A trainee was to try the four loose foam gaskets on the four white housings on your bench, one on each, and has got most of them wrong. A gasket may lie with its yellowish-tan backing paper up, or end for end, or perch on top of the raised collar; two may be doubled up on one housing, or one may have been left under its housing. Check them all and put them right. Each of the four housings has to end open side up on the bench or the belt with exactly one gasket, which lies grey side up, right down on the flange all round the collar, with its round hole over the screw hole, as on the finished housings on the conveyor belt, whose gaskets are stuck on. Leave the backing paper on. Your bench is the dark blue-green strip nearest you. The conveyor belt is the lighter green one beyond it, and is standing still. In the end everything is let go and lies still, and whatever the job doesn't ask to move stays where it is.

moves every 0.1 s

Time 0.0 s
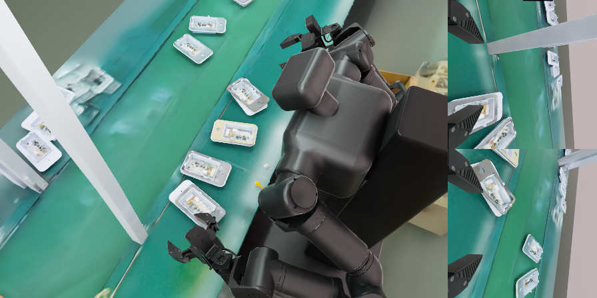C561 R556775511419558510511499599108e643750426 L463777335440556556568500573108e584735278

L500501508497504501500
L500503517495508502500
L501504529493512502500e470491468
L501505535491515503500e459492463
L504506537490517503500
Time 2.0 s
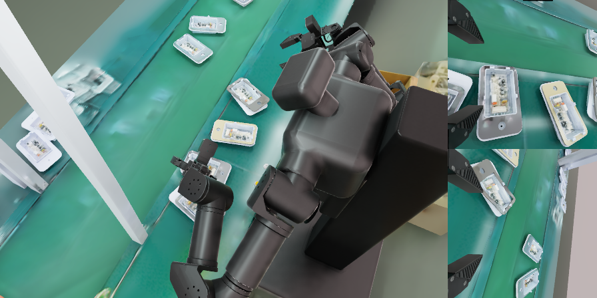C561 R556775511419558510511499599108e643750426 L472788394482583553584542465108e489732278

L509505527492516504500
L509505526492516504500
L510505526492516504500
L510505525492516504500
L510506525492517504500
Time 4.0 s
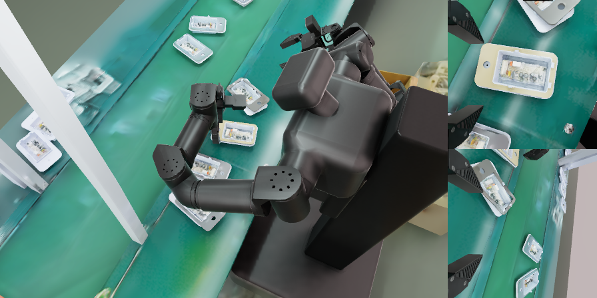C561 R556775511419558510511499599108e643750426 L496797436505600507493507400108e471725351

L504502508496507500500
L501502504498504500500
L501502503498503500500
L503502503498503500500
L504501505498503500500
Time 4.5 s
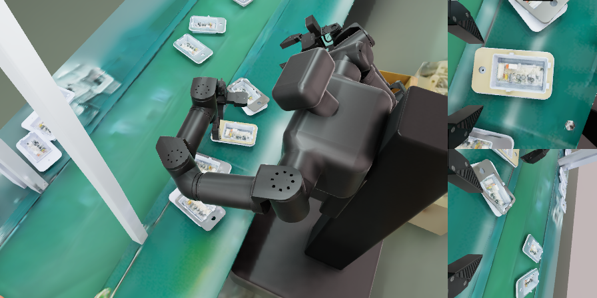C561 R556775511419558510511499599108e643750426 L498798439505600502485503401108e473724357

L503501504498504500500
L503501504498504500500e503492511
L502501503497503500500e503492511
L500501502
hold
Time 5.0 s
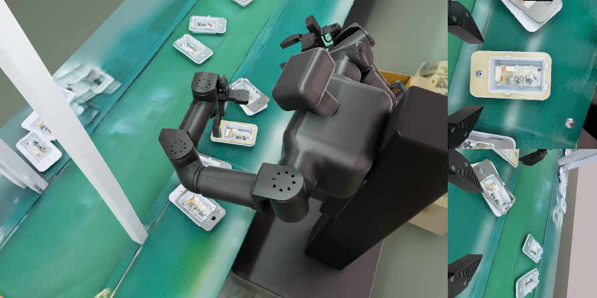C561 R556775511419558510511499599108e643750426 L499798440505600499481500402108e475722362

hold
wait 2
L500507500
L501512500500501500500
L501514499
L501512500
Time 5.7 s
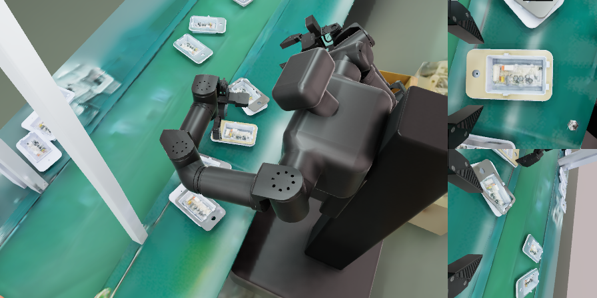C561 R556775511419558510511499599108e643750426 L499802440505600499480500402108e476723362

L501508500
L501506500500501500500
L500506500
L500507500
L500506500
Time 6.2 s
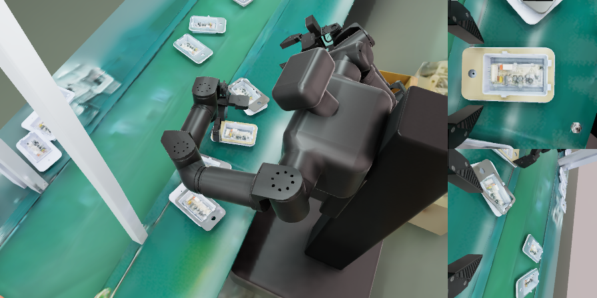C561 R556775511419558510511499599108e643750426 L499805440505600498479500402108e476724362

L501505500
L500505500
L500504500
hold
hold
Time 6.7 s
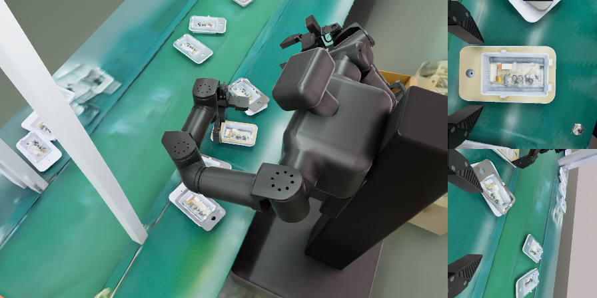C561 R556775511419558510511499599108e643750426 L499807440505600498479499402108e477725362

hold
L500500501500500500480
L500500501500500500480
L500500500500500500483
L500500500500500500492
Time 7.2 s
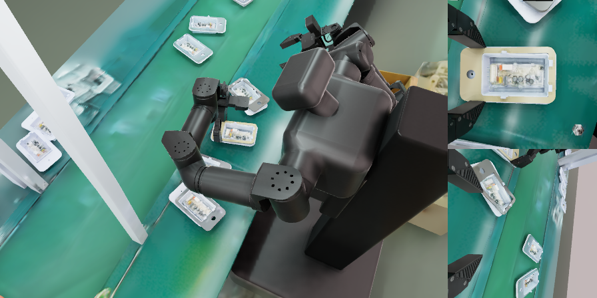C561 R556775511419558510511499599108e643750426 L499807441505600498479500402094e477725363

L501501499500500500494
L501501499500500500495
L501501499500500500495
R498498498498499500500 L500495499500500500505
R497497495496499499500 L500489500
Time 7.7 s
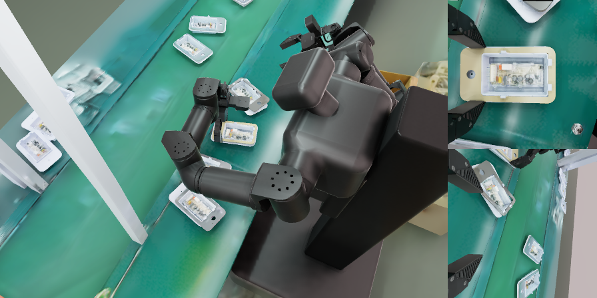C561 R555775510420559508511502599108e644749427 L500806440505600498479499402094e477725362

R495494495496499499500 L499484501
R494493494496498500500e509490513 L498482502
R496496497e511489510 L497488501
R500499497498499498500 L498488503503500499500
R498497495496499498500 L498486503504500498500
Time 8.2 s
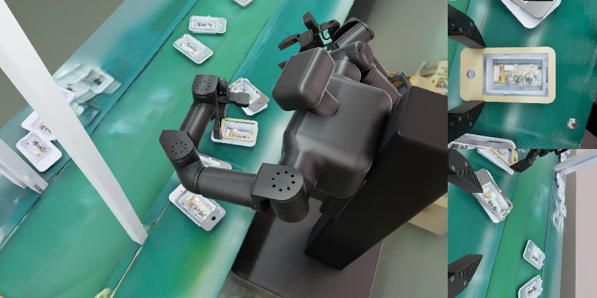C561 R554773508420560502509509599108e647746431 L500800440506600500478501402094e475723361

R495494494495498499500 L498483504505500498500
R495493495495498500500 L499482505506501498500
R495494495496499499500e504494514 L499482505506501498500
R495494495496499499500e504493514 L498482504505500498500
R496495494496498499500 L499484504505500499500
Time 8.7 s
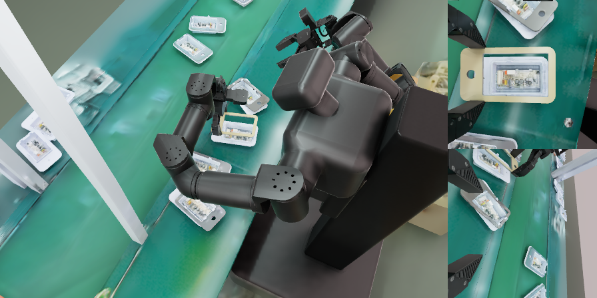C561 R551770504421561495507518598108e647745439 L500793442510599509478511403094e472721356

R492490489491497498500 L499479507510501497500
R486485482485496498500 L500474510515502494500
R482480481485495498500 L498472510517502493500
R482480482484495498500 L500473510516502494500
R483480482484494498500 L500472509516502494500
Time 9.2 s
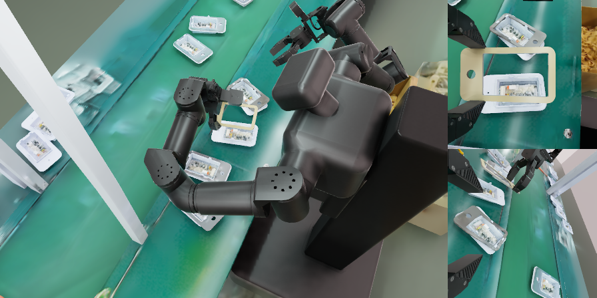C561 R544764494425559472501544590108e642744456 L500781447521592533476538410094e468722345

R483480482484494498500e483489543 L501471510517503493500
R482481481483495497500 L499471510518502493500
R485482484483496496500 L499471510518501494500e500511478
R486482483483495496500 L499472508517501495500e502512481
R486484483483495496500e493469532 L500473509516502495500
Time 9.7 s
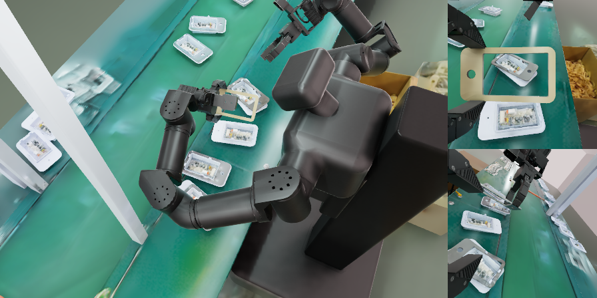C561 R535753483431550447495570572108e637733476 L501767452533574559479566428094e467726334

R486486483483495496500e494469527 L499474509516501495500
R487488483484496495500 L497474509516501495500
R487489481484495495500 L498473508517501495500
R486487480483495495500 L497472509517501495500
R485487480482495495500e488462523 L497473508517501495500
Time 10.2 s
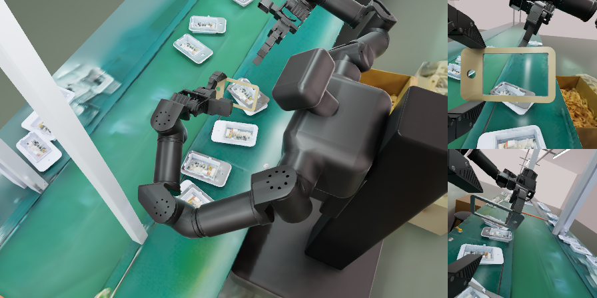C561 R527744473439533428494589546108e632719488 L502753457542549577485587453094e468729328

R486488481483494495500e484461523 L496473509518500495500e507514494
R488491480484493494500 L496474509517499495500e507516495
R487489480484494495500 L497474509516499495500
R486488480484494495500 L498473509517500495500
R486488480484494495500 L499473509517500495500
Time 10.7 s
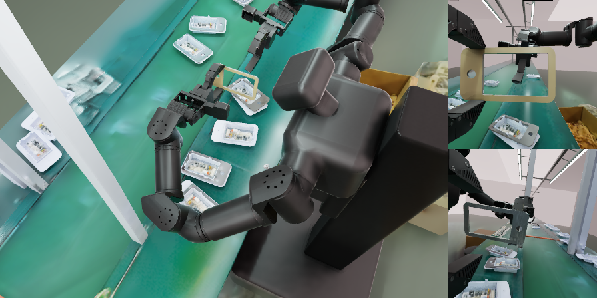C561 R520735462449512415496599516108e621704498 L502740461545518587495598482094e471735327

R487489481485494496500 L498474508516500495500
R487490482485495496500 L498473508517500496500
R493496490492497497500 L497485506510499498500
R499503497 L498495502
L498497501
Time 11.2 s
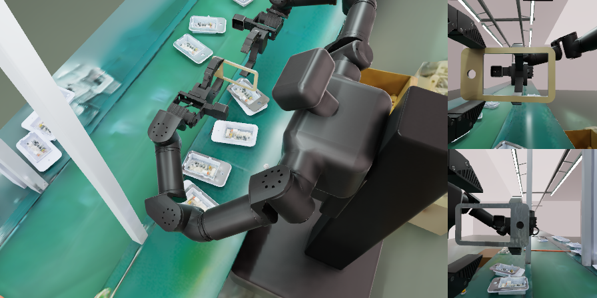C561 R516732457454500411499600500108e612697502 L502733464546500589500600500094e473739328

L498497501
L498497501
L498497500
L499498500
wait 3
R498500496
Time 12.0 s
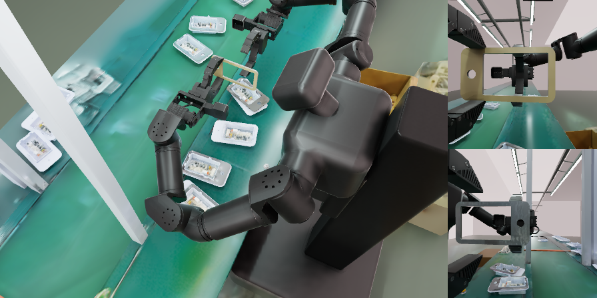C561 R515732457454500411500600500108e612697502 L502732464546500589500600500094e473739328

R496500492
R497499490
R497499491
R497500492500500500500
R498500492
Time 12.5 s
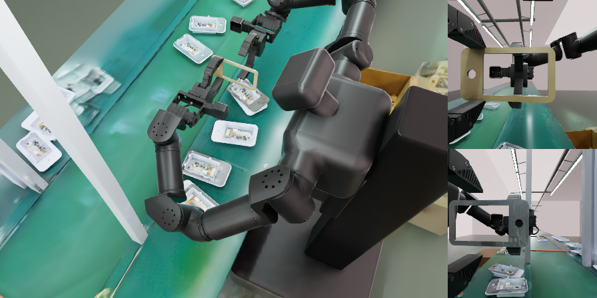C561 R513732453454500411499600500108e611696502 L502732464546500589500600500094e473739328

R499500494
R498499495
R498500494500501499500
R499500494
R499499495
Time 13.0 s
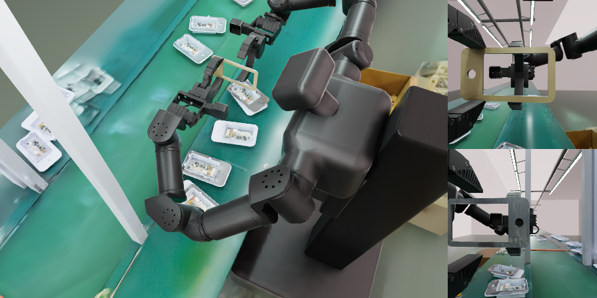C561 R512732451453500412500600500108e612697502 L502732464546500589500600500094e473739328

R498499496
R499499495
R499499495
R499500495
R498500494
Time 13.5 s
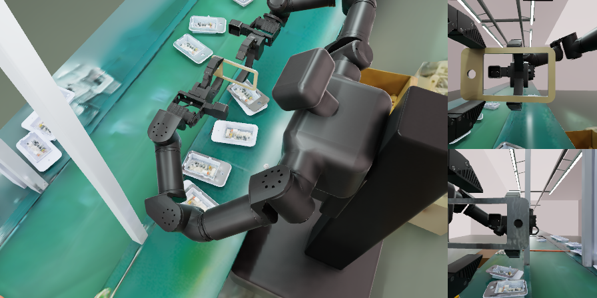C561 R511732449453500412500600500108e611697502 L502732464546500589500600500094e473739328

R499500495
R499500496
R499500495
R499500495
R500500497
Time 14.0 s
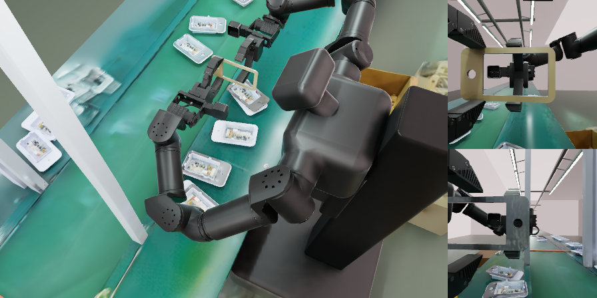C561 R510732447453500412500600500108e611696502 L502732464546500589500600500094e473739328

hold
R501499499500500500480
R501499499500500500480
R500499499500500501483
R500499500500500501492
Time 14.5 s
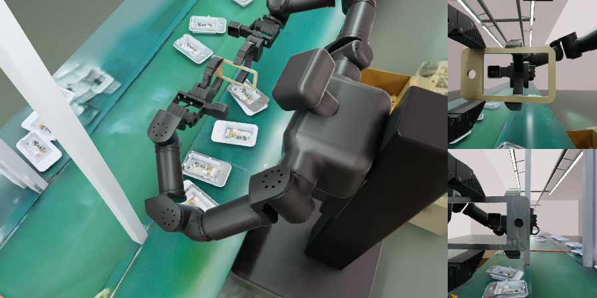C561 R510732447453500412500600500094e611697502 L501732464546500589499600500094e473738328

R500499499500500500494
R500499499500500500494
R501499499500500500494
R501500500500500500504
R500500500
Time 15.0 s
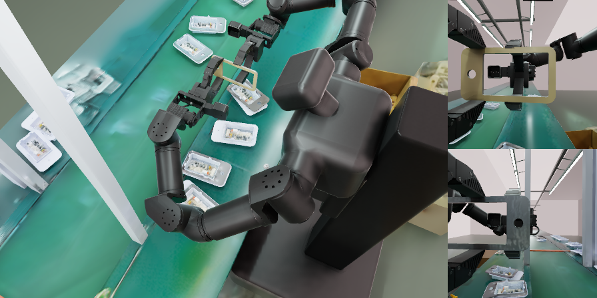C561 R510732447453500412500600500094e611697502 L502732464546500589499600500094e473739328

hold
hold
L500501501500500500515
L500501501500500500515
L500501500500500500512
L500500499500501500506
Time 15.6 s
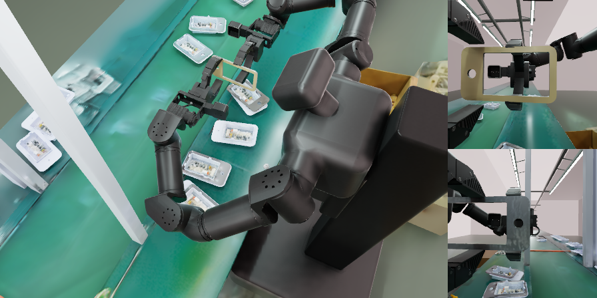C561 R510732447453500412500600500094e611697502 L501732464546500589500600500108e473739328

hold
hold
hold
hold
L496493491
L492487483
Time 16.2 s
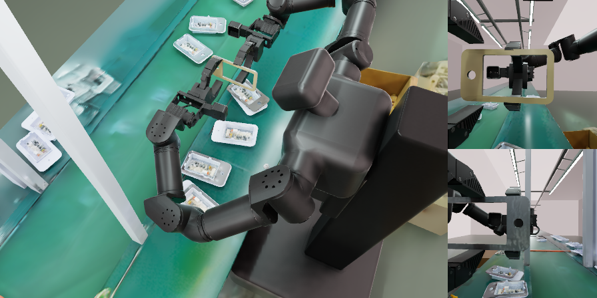C561 R510732447453500412500600500094e611697502 L501731462547500588500600500108e472737326

L488479472496499503500
L490473464492499505500
L492468459490500507500
L496469458488500508500
L496469460488500508500e495474473
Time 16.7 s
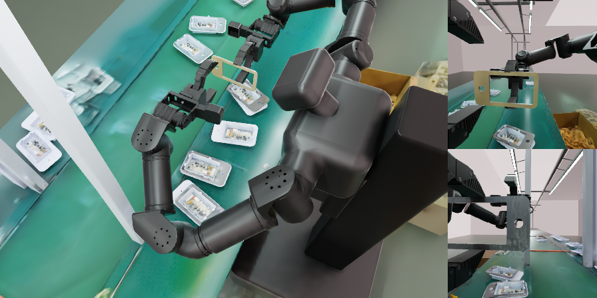C561 R510732447453500412500600500094e611697502 L497718442546521587492598481108e468726312

L497471462488500508500e497476478
L497481479494499505500
L498491494
hold
hold
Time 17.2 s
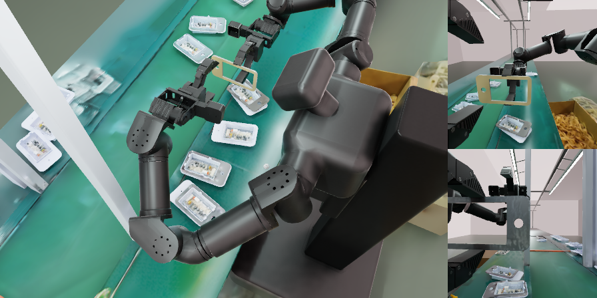C561 R510732447453500412500600500094e611696502 L497712435544530585486595473108e467721307

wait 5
R499502498501499500500e497498501
R495507492504498498500e490493502
R490513484509496497500e482487504
R487520475514494495500e474482505
R485527470517493493500e466477504
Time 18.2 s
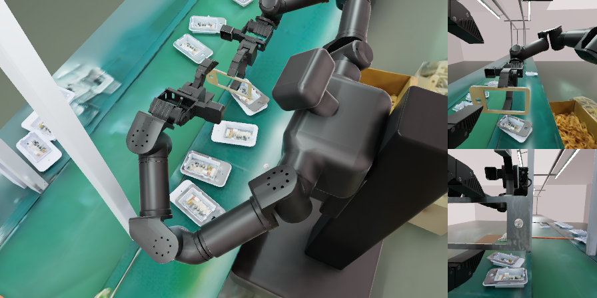C561 R505739440458518411506598516094e602690504 L496712435544530585486595473108e467720307

R486535467520492492500e458472502
R490543466523491490500e453469498
R496548468525491489500e449467493
R501552473527491488500e447466487
R509555481529492488500e446467481
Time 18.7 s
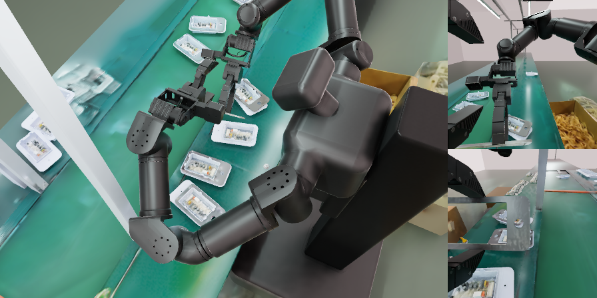C561 R500764427477563426520578560093e578675501 L496712435544530585486595473108e467720307

R515554490531492488500e448469476
R522552501531493487500e450471471
R524545510531494488500e453474467
R527539518530494489500e458478466
R527530522528494490500e464482466
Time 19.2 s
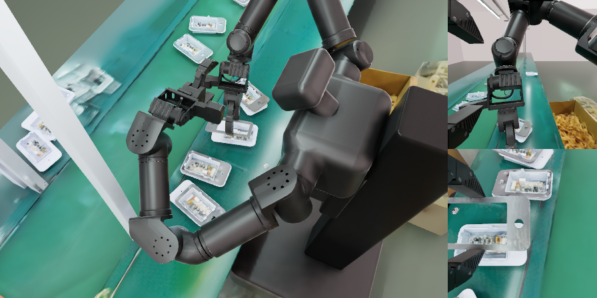C561 R511788432500596471525528593093e554662486 L496712435544530585486595473108e467720307

R525522526525496492500e470486468
R521514524521497494500e477489473
R517508520516497495500e484492479
R510504511509498497500e491496487
R504501504503499499500e497498495
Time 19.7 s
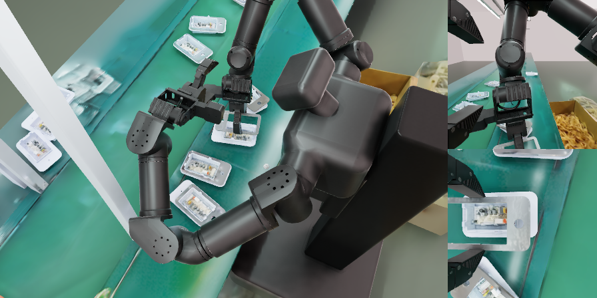C561 R519794442510600499522498598093e544658476 L496712435544530585486595473108e467720307

hold
hold
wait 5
R499505497500500502500
R497509494501500503500
R499510491500500502500e499519514
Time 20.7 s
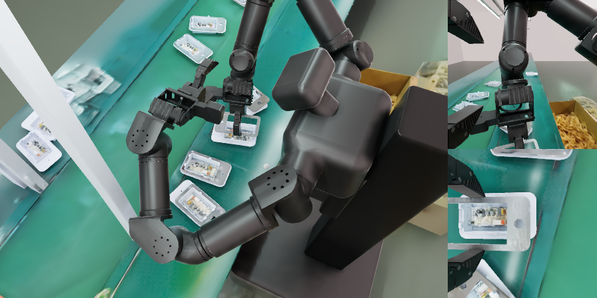C561 R518796441507600501521498598093e543659476 L496712435544530585486595473108e467720307

R500506494e504520518
R500507493499501502500
R497507494
R499507494500499502500e500515508
R497507495e502517511
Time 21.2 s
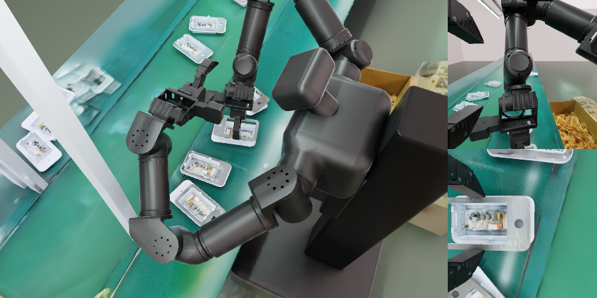C561 R517800439503600501521498598093e543666481 L496712435544530585486595473108e467720307

R500507493499501502500
R498505496
R501505498
R499505500e502512507
R498505501e503513509
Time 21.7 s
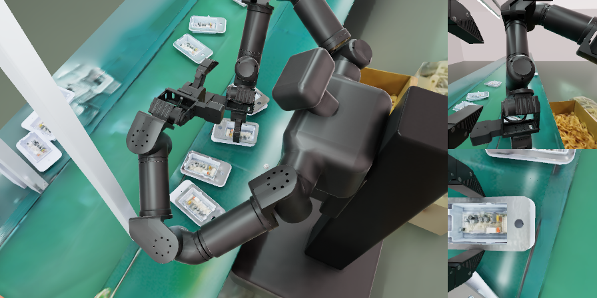C561 R516802437502600501521499598093e543671483 L496712435544530585486595473108e467720307

R498505500
R499503500
R499503501
R498504501
R497503501e502510506
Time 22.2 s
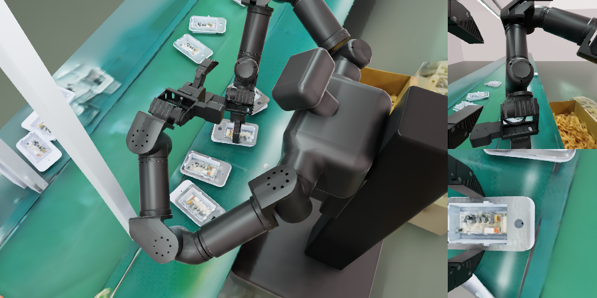C561 R516804438502600501521499598093e543673484 L496712435544530585486595473108e467720307

R496501500e503510506
R495500499
R494500500
R496500500
R498501500500500499500
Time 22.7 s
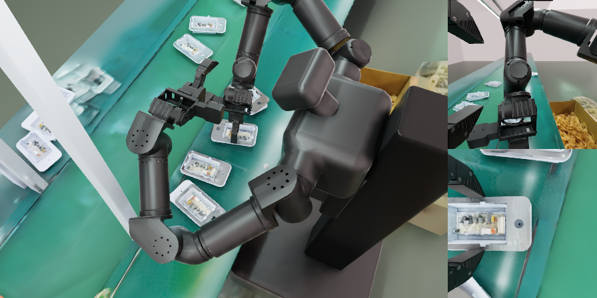C561 R514804437502600501521499598093e544676485 L496712435544530585486595473108e467720307

R499502500500500497500e500509503
R499502500499501496500e500511504
R499502499499501496500
R499501500499501497500
R500500500499500497500
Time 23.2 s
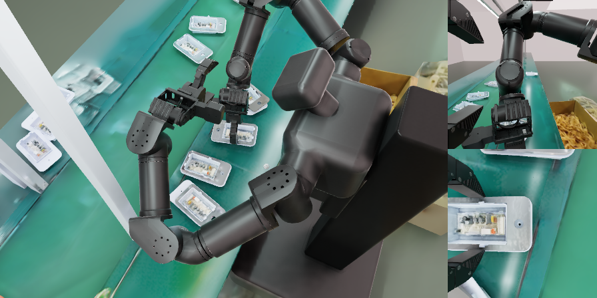C561 R515805437509600499521499598093e543678486 L496712435544530585486595473108e467720307

hold
R499501500e503510506
R500501499500501500515e504510506
R500501499500501499515
R499500500500500500512
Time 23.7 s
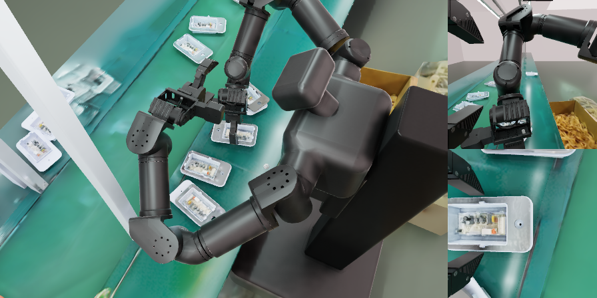C561 R515805437510599499521499598104e544680487 L496712435544530585486595473108e467720307

R499500500500500500506
hold
hold
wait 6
R498489500500496500500
R497477501499491500500
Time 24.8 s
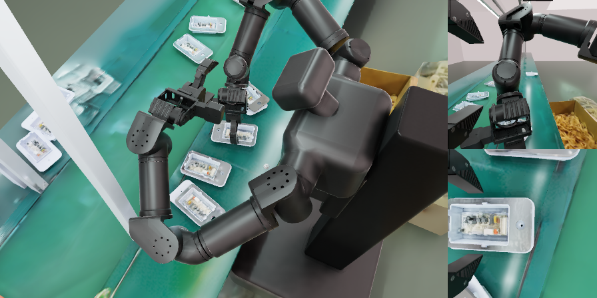C561 R516802437511599499517499599107e543679486 L496712435544530585486595473108e467720307

R495482501497476501500
R495494501496463502500
R498499501497458501500
R498499500497458501500
R498499499496459501500
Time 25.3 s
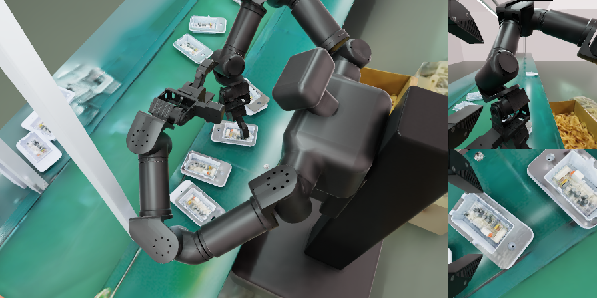C561 R514799438510600499450505586107e541675483 L496712435544530585486595473108e467720307

R499499499496459500500
R501499498496458500500
R502499497496458500500
R503499497496459499500
R503499498496459500500
